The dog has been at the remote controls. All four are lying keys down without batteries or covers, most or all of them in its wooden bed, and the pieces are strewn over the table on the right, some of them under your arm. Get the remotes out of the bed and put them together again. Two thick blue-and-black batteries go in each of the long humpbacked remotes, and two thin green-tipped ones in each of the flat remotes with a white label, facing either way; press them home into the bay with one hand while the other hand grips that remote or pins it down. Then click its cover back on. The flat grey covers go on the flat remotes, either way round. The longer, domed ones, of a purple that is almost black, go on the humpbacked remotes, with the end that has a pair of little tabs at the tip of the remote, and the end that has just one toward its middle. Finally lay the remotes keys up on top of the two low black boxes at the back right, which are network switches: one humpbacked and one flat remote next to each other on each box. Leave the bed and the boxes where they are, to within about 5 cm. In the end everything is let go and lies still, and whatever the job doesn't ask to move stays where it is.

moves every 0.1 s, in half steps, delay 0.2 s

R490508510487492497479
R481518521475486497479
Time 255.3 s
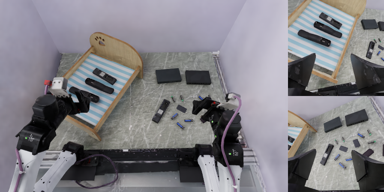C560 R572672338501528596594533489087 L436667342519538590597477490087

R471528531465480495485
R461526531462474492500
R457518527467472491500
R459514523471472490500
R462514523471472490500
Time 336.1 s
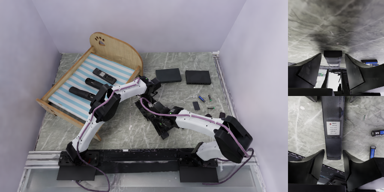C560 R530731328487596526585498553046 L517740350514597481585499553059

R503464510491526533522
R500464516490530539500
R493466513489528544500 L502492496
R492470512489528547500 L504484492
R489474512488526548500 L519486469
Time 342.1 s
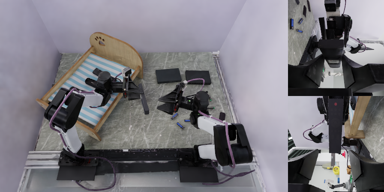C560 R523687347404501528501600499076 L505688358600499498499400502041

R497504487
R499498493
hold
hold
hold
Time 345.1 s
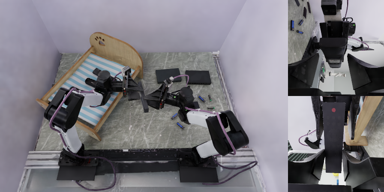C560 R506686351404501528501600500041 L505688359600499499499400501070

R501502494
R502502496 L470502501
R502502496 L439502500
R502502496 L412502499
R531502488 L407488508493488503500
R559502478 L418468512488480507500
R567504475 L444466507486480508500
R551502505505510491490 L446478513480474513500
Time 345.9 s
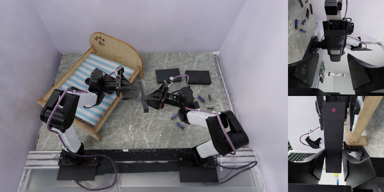C560 R506686351404501528501600500041 L496688362600499502499400502070

R523502535509518482490 L442498526471466518500
R512512562509526472490 L430512538464456522500
R515510588514534466490 L426512542462452523500
R522514601514536460490 L426510539463452527500
R528522598513536456490 L428512538464454529500
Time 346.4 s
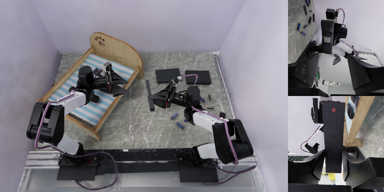C560 R514686355407507536509600504041 L485680365597507521504401512070

R534530596511534453490 L425514535464456532500
R539538597508532450490 L423522529462458533500
R544546596504528448490 L421528523459458535500
R547548593503526446490 L420530516460460537500
R550546591503522446490 L419532511459462538500
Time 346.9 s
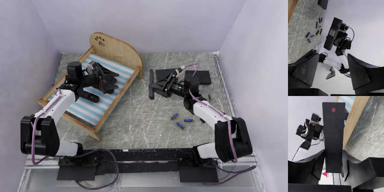C560 R517687371419524554534594509041 L473678373586527544514406531070

R553544585503520443490 L417532505460464540500
R558542584502516442490 L414534502459466541500
R560542580500514443490 L415540499457470542500
R564542577498510443490 L414548495454472542500
R567544574496508441490 L415558494451474542500
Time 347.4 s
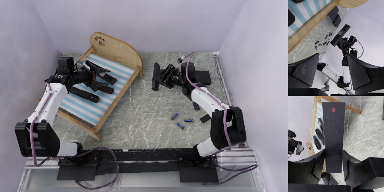C560 R524694388437545563562578506041 L460678377566552554523417551070

R571544569494504441490 L413562488449474541500
R572544568494502441490 L412560483447476543500
R576544562491500441490 L412556481447480543500
R577544561489498442490 L412558476447482543500
R579546557486496442490 L411562469444484542500
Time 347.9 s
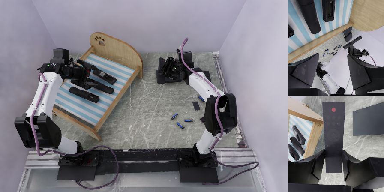C560 R532700403457563564585553504041 L446683380543576549531437571070

R583546552485494443490 L412562463443486541500
R584548548482492445490 L412562461442490539500
R588548545479490445490 L412562458442492539500
R585548539480490449490 L417568454442494536500
R577548528481490454490 L427568451447496533500
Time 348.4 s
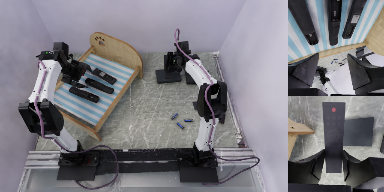C560 R543707416477578559597524506041 L433690380519594530536465586070

R568544514480492459490 L436560452450498527500
R552530504485494471490 L451542458462498520500
R538526500491498482490 L464534465474498513500
R528526493492500491490 L475530469482498507500
R522528495495502494490 L481532469484498503500
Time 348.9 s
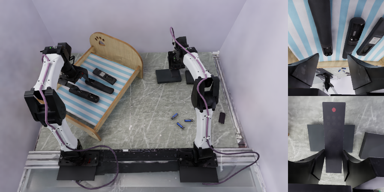C560 R552715423492585551599503511041 L424700378504599509539490592070

R520532497496502495490 L483536470484498503500
R517538496495504497490 L484534474487498503500
R517538496 L486530476488498502500
R516536500 L486522476488498502500
R516538500 L486516476488498502500
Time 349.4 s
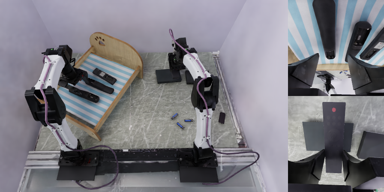C560 R553717422494587549599499513041 L423704376502600506539494592070

R516538500 L486512476488498502500
R516534500 L486512476488498502500
R517528502 L486512476488498502500
R517524502 L487512477488498502500
R516522500 L492508481491500502500
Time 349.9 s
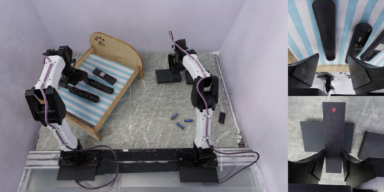C560 R553720422494587549599499513041 L423705376501600506539494592070

R516524500 L499504486493500501500
R517524499 L501504489
R514522499 L502502493
R512514498 L502502496
R503504500
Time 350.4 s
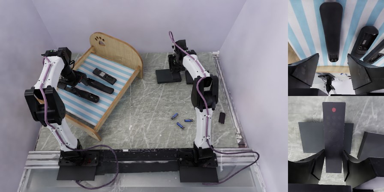C560 R554721422495587549599499512041 L421706374500600502538498593070

hold
R496496501
R497496500
R497496500
hold
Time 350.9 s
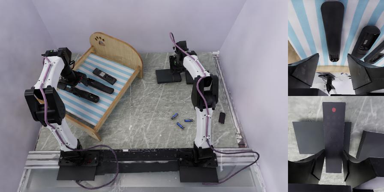C560 R556723422496587548599498511041 L421706374500600501538499593070

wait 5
R501510504501498502490 L501506502
R502524509501496502490 L503512503500504500500
R501532507 L503530503
R498536507 L502546509
R499538506 L500554510
R499536506 L500552516507502499500
R499530506 L499534521510502500500
R499522506 L500520523510502500500
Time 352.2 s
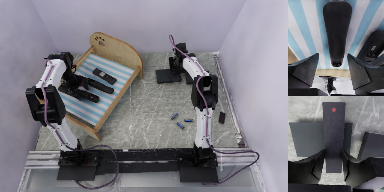C560 R556726422496587549599498511041 L421712371501600497538502592070

R499516506 L500506523510502500500
R498514504 L499502518507502499500
R500514503 L500502513
R498514501 L500502510
R500516500498496501515 L500502510504500499460
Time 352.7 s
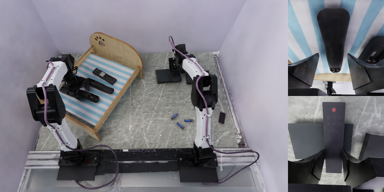C560 R556728423496587550599498511041 L421716372501600500539500592070

R500514500498496501515 L502502509504500499460
R500510500498496501515 L502502506503500500460
R499506498 L501500502500500500461
R497504497 L501500502500500500461
R497504497 L501500502500500500461
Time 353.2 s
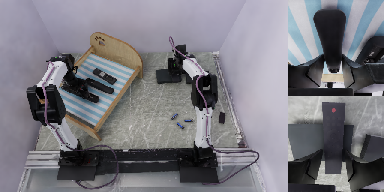C560 R556730424495587550599499512054 L421717373501600501539499592040

hold
R499480498 L500456500
R500456497 L502410499
R500422497 L523372507503504500490
R498386501 L547352511504508499490
R518396488498496494486 L570380498502512499490
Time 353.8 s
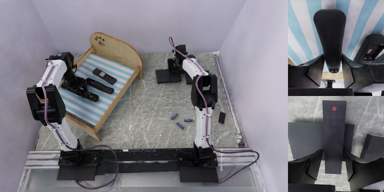C560 R556729423495587548599499513054 L421712375501600502539498592040

R539426466488490489486 L587414487497514497490
R560462441479486484489 L586440479497510497490
R553464447482488487500 L559456484
R552458453487486487500 L561458492505502496490
R548454454490482488500 L567458497511504494490
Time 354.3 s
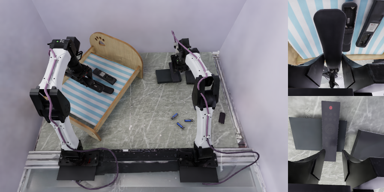C560 R561721421496590543598496517041 L433693379501600509549492587040

R554454449489478486500 L585454501515508493490
R539452456491482489500 L572458501513506494490
R540456447490482490500 L574460499512506493490
R545462441485482491500 L574466499511504491490
R552468430481478489500 L587468497509508492490
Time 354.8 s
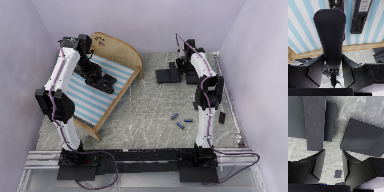C560 R569722415499594535596491526041 L445689379503599512555488583040

R540466442485482491500 L574472497508506494490
R538470439487480493500 L577478494505506493490
R538472436485480494500 L575484488502504493490
R545476428482476494500 L586484485502506493490
R530470442486480496500 L571484486502506493490
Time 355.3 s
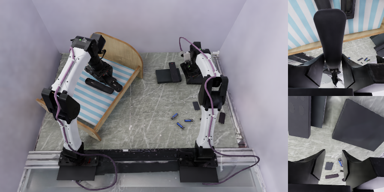C560 R578723408501597526593489536041 L459687378506599516561484577040

R534476440486480496500 L575488481502506493490
R533480435485480497500 L572492478502504493490
R536486427482476497500 L584496476502506493490
R528478442486480498500 L569494480503504495490
R528484442486480498500 L573500480502506496490
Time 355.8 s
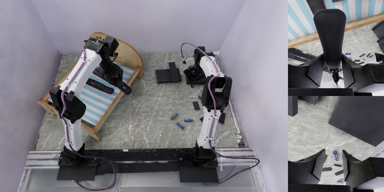C560 R585727399501599515587491548041 L472688376508599514566484573040

R527490437484480500500 L572504481500504497490
R529500428482476499500 L581506476499506498490
R523492443487482500500 L567502482
R515492465493488501500 L566506473499504498490
R505490483500492500500 L561508471497502500490
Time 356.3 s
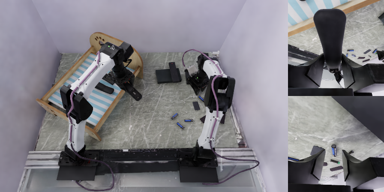C560 R591733388501600502580498559041 L487693370508599510573487568040

R499498493 L569512465497504500490
R497496493 L557506472
R498486494 L556514465497504500490
R499480496 L556514465499502498490
R498478494 L564522461500504500490
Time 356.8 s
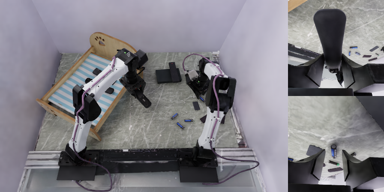C560 R593737385501600500578500562041 L499699363506600506577492563040

R498476491 L555518469
R497476490 L555528466497504503490
R497476490 L552532466497502505490
R498478491 L557538459497502505490
R498484491 L547522470
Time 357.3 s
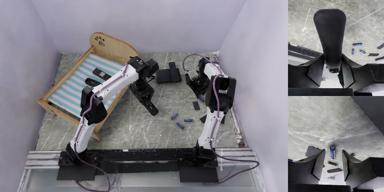C560 R593737386501600501578499563041 L508705357504600503581495559040

R498492491 L548522464502502499490
R498502491 L546524468505502496490
R498504494 L550538463505502496490
R499506496 L538534467
R500504500 L537544470503502497490
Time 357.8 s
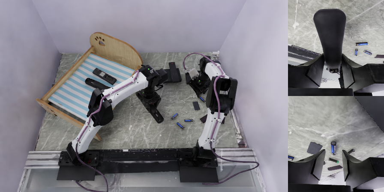C560 R593733385501600502578498563041 L516714349501600500584499555040

R498504501 L536554474
R500504503 L536570474503500497490
R500504503 L531552481
R500504503 L525548490505498496490
L517546499503496495490
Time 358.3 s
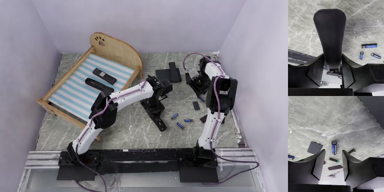C560 R593733385501600502578498563041 L521726342500600499586501552040

R498504501 L508544504505496496490
L508538504505496496490
L511524507505496496490
L509516505505496496490
L508510504503496497490
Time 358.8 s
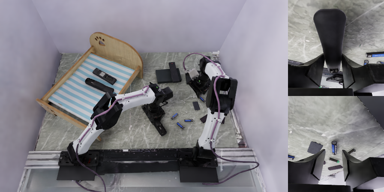C560 R593733385501600502578498563041 L522736341500600499586501551040

L504508502
L504502502
hold
hold
hold
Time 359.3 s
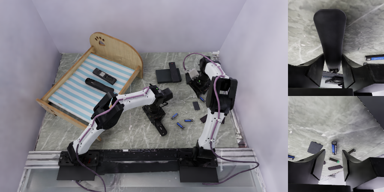C560 R593733385501600502578498563041 L524739341502600500586498551040

L499494498501496502533
L499490498501496502533
L486486521491498495532
L476484537481498489500
L474484541477500488500
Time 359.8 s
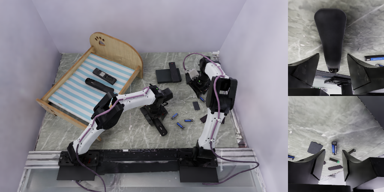C560 R593734385501600501578499563041 L524739342502600500585498552071

L469488548476500486500
L477494539479504486500
L486496521479508486500
L493494513482510487500
L496492511484508487500
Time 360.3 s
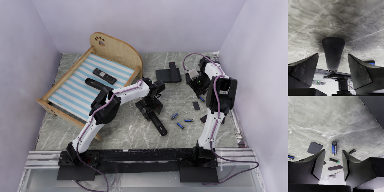C560 R593734385501600501578499563041 L519739350507599492583499556073

L494490512486508488500
L494488512487506490500
L498494510490506490500
L497500505492504493500
L498498501493504495500
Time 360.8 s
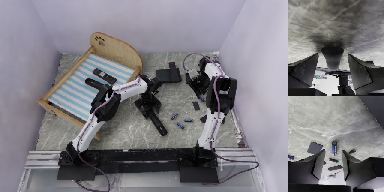C560 R593734385501600501578499563041 L518740353512598484584499554073

L500496500495504497500
L500496500496504495500
L501492502496504495500
L501492502496504495500
L501492502496504495500
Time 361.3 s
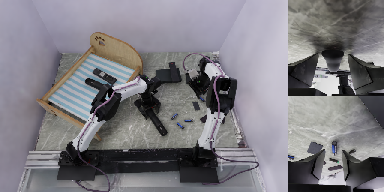C560 R593734385501600501578499563041 L517741353512598482584500554073

L500492503
L500492503
L498494501
L500496500
hold
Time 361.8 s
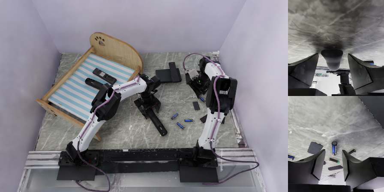C560 R593734385501600501578499563041 L517741353513597481585499552073

hold
hold
hold
hold
R501512504 L500502500500498500460
R499522508501502502500 L500500500500498500460
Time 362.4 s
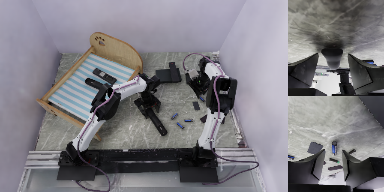C560 R593734385501600501578499563041 L517740353514597480585499552073

R499530508 L500500500500498500460
R498534507 L500500500500498500460
R501530504 L500500500500498500460
R500526500 L500500500500500500460
R499526496
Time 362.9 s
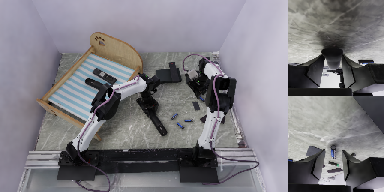C560 R593737386500600502578499563041 L517740353514597480585499552041

R498526494497502500500
R497520493
R498516494
R499512496
R501512494
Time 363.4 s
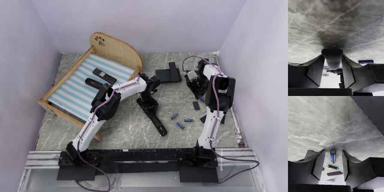C560 R593740386500600502578499563041 L517740353514597480585499552041

R501512494498504501460
R501512494498504501460
R501512494498504501473
R498510491497502503487
R498510491497502503487
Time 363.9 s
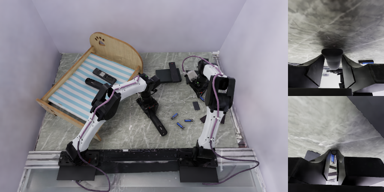C560 R593740386501600502578498563013 L517740353514597480585499552041

R498510491497502503487
R499480493
R499450493
R501430494498502501490
R476422486504504499490
R452420482512504496490
R429420472516506495490
R441428478516504495490
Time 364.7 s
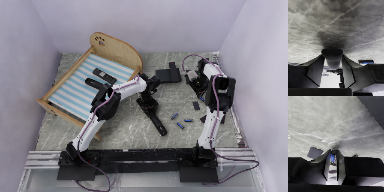C560 R591737384500600499579501561013 L517740353514597480585499552041

R447434481522506495490
R451446478522510495490
R441450465523512497490
R452448482523510497490
R449448485527510499490
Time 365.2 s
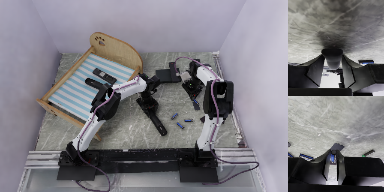C560 R578732376500600502580499560013 L517740353514597480585499552041

R451450483527512499490
R442454467527512501490
R452454479524510501490
R452454482527510504490
R452458479528514506490
